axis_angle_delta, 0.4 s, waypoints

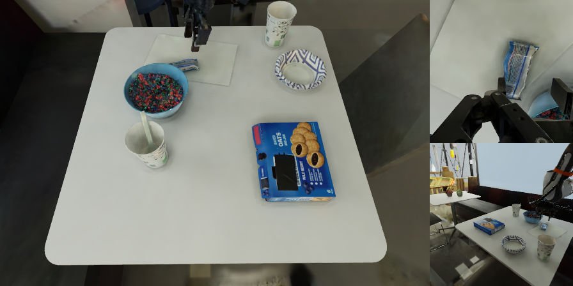R 455 -243 99, 2 -25 -97, 97 24 -4, 57. Camera 1027 -247 580, -45 5 -89, 13 99 0

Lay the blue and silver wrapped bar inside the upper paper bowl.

position: 0.0 -1.8 -1.7; rotation: 0.40 -0.21 -0.89 7.2; gripper: 5.7
